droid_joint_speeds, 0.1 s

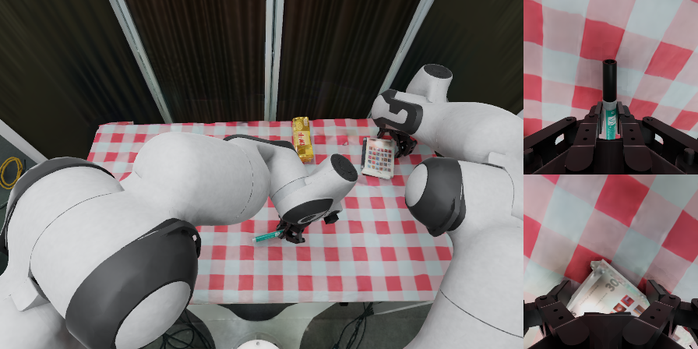R joints -17 52 3 -79 -3 131 2, 703 -439 11, -1 1 -100, -88 -48 0, 85. L joints -19 27 -25 -122 26 125 -33, 381 -64 45, -10 33 -94, -96 -28 0, 15. Camera 106 -9 867, 49 1 -87, 2 -100 0

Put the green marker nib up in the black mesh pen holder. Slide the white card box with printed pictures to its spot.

[0.00, 0.00, 0.00, 0.00, 0.00, 0.00, 0.01, 0.00, 0.01, -0.07, -0.02, -0.01, -0.04, -0.05, 0.03, 1.00]
